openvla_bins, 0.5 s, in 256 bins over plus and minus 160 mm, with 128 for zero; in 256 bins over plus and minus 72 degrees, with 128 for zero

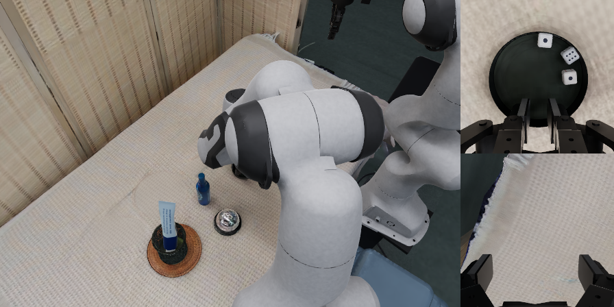R 342 -417 1159, -2 57 82, -23 80 -55, 72. L 22 47 1128, 0 59 81, 44 73 -53, 17. Camera 986, 1 -56 -83

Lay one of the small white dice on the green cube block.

128 128 128 128 128 128 217 137 124 131 128 128 128 50
